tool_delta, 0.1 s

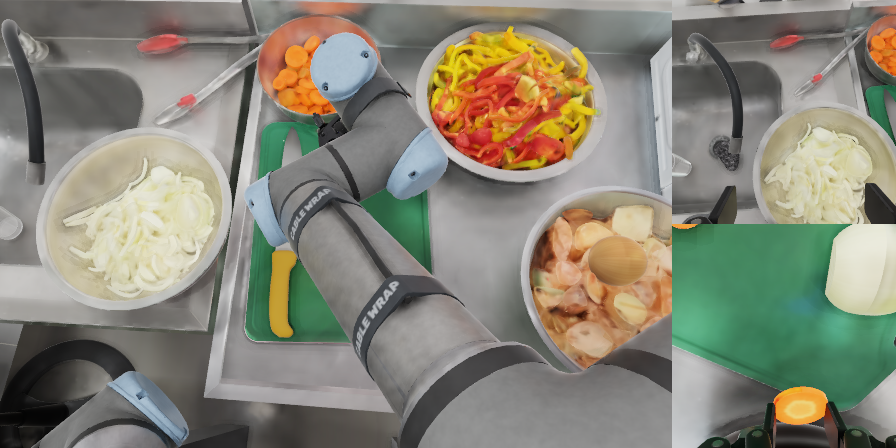R 92 727 403, 33 93 18, -49 0 87, 37. L -424 391 236, 5 88 47, 99 0 -11, 88. Camera 808, -3 94 34, 100 4 0

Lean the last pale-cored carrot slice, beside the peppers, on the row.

R501501481499500500484 L500500500500500500501
